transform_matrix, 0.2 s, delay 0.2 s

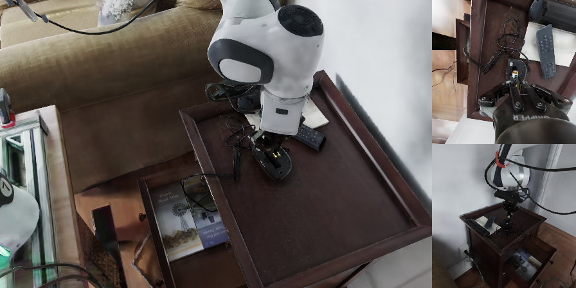R 566 -4 333, 0 0 -100, 98 22 0, 14. Camera 303 -386 1026, 18 52 -83, 95 -32 0
matrix: -0.219 0.976 -0.003 0.566 0.976 0.219 0.001 -0.004 0.002 -0.002 -1.000 0.333; gripper: 0.014

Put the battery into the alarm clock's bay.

matrix: -0.220 0.976 -0.001 0.570 0.976 0.220 0.000 -0.005 0.000 -0.001 -1.000 0.310; gripper: 0.000
